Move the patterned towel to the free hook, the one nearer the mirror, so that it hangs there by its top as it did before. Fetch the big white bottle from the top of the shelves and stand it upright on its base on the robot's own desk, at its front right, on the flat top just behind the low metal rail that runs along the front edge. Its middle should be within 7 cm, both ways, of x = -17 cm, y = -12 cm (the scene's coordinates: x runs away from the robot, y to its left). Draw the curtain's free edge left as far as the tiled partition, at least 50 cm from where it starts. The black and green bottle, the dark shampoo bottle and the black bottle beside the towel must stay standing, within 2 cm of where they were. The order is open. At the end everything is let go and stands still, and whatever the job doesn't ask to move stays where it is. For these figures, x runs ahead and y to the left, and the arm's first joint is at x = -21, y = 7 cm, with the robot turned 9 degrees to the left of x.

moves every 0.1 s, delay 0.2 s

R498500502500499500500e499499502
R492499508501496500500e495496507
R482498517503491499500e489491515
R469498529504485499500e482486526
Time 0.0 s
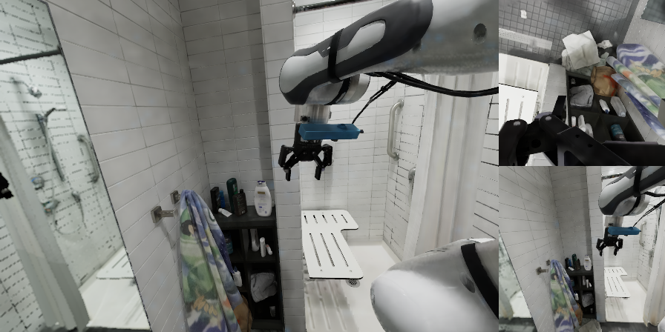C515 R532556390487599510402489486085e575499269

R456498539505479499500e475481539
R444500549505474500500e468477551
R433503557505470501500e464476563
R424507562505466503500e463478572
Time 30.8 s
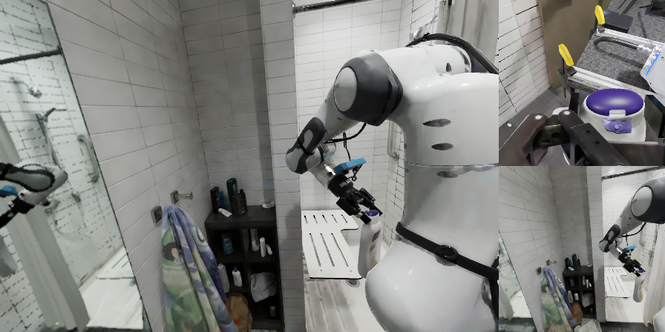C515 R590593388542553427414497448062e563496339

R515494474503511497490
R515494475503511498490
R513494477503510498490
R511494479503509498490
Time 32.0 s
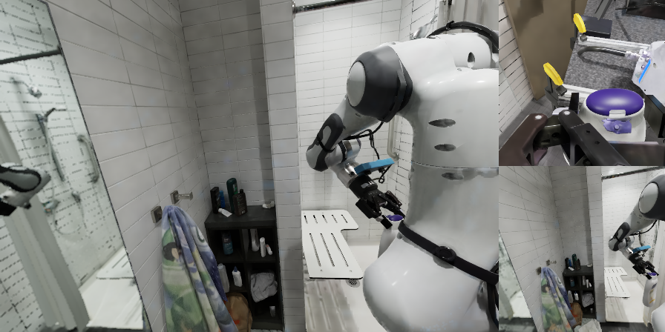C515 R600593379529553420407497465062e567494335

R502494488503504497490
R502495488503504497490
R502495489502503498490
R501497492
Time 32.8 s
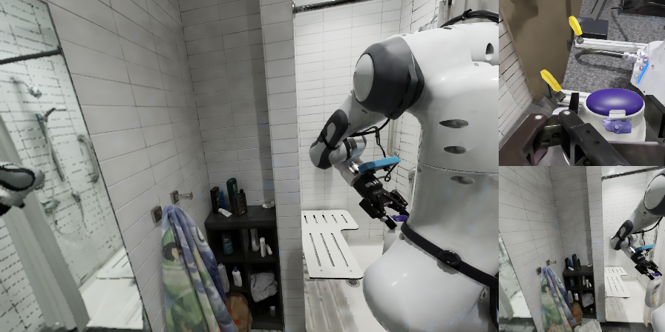C515 R600591375527554420405500468062e568493330

R500502503
R500502503
R500502503
R500501502
R500501502
R500501502
R500501502
R500501502
R501500502
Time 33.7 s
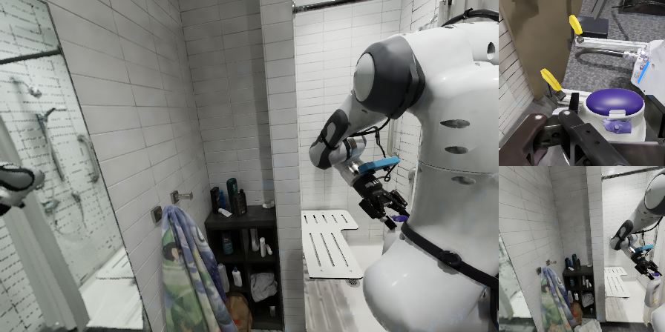C515 R600592375527555421405500468062e568493330

R501499502
R501499502
R501498502
R501499501
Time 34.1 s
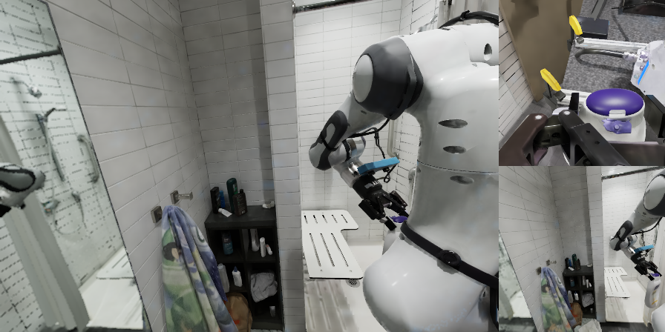C515 R600592375527554420405500468062e568493331

hold
hold
hold
hold
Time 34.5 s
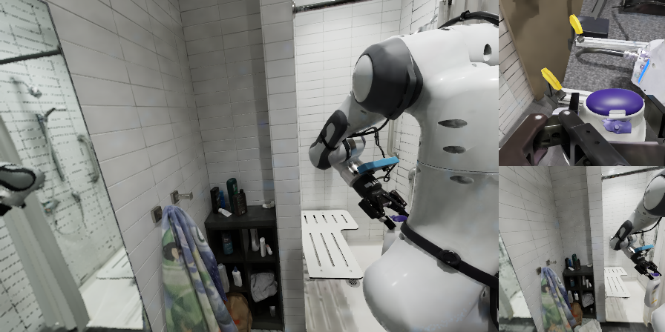C515 R600592375527554421405500468062e568493331

R504500485500503500490
R507500471500506500490
R510501457500508500490
R508500459500507501490
R508499454502507501490
R507499451503508501490
R508499446504508500490
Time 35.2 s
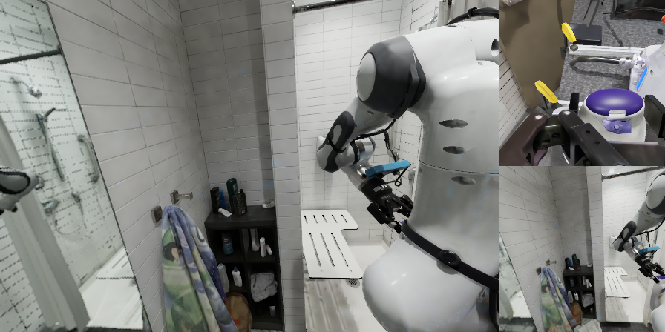C515 R604593367521552417403500475062e569492327

R506500455504506500490
R507501454504506500490
R509502452504506500490
R511503448504507499490
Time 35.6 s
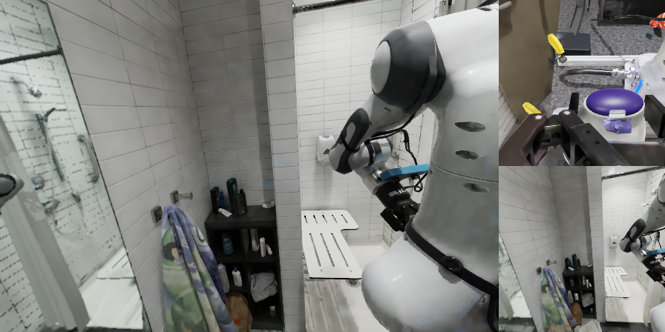C515 R605593356514551415401499484062e571491321

R510503457504505499490
R511503456504504499490
R511502454504504498490
R513503449504506498490
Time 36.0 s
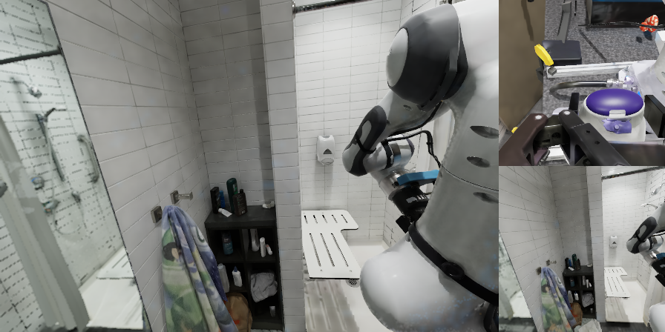C515 R608593345505551414400498493062e571490313

R510503457504504498490
R509506456504505499490
R509508454504505498490
R511510451504505498490
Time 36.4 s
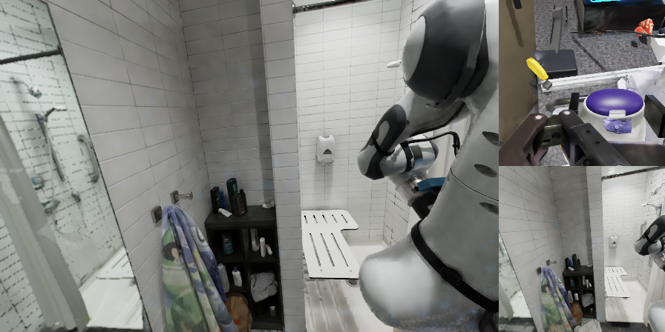C515 R611593332498551414400498501062e571490304

R509519456504504498490
R506526465505502498490
R503528474504500498490
R501522482503499498490
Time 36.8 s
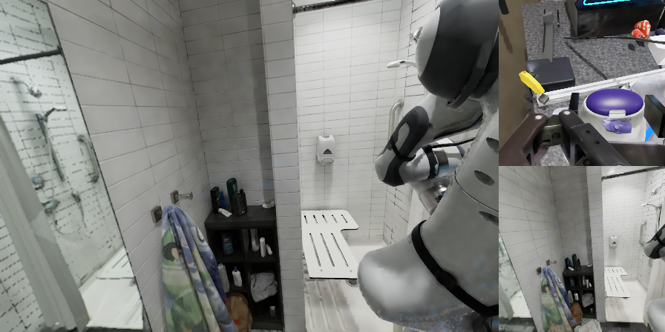C515 R614596322493552415400499508062e571490299

R501519486502498498490
R502517490502498498490
R503517491501497498490
R503515491
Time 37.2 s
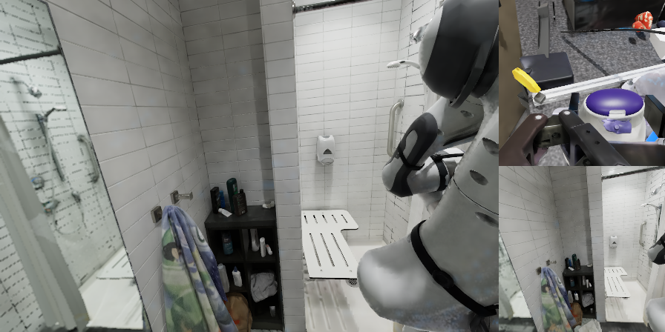C515 R613603318491554416400499509062e571490298

R503515491
R503514491
R504514491
R504514491
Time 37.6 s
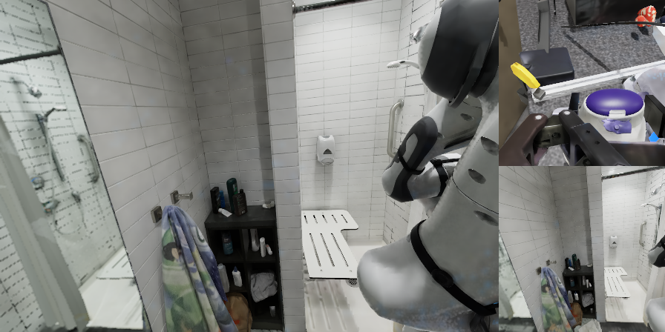C515 R613606317492554416400499509062e571490299

R504511492
R504508492
R504506493
R504504493
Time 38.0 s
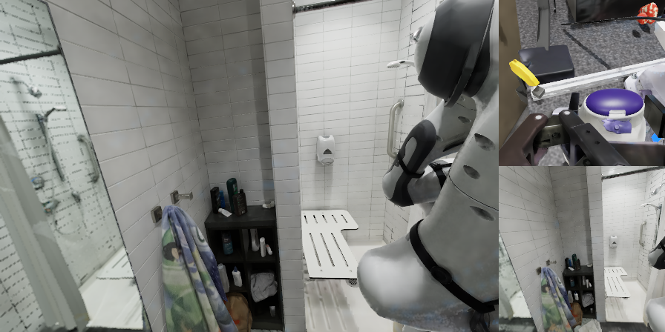C515 R613609317492554416400499509062e572490301

R504504493
R503504493
R502504494
R500502496
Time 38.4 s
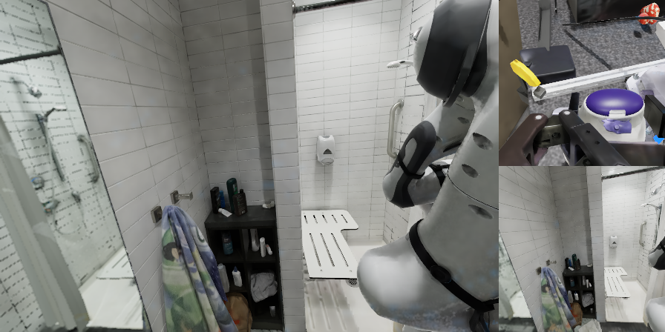C515 R614609316493554416400500508062e572490302

R500501498
hold
hold
hold
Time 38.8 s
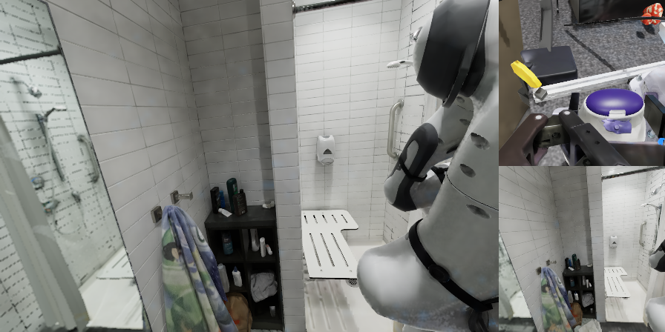C515 R614610315494554416400500507062e572490301

hold
hold
R499501500
R499503500
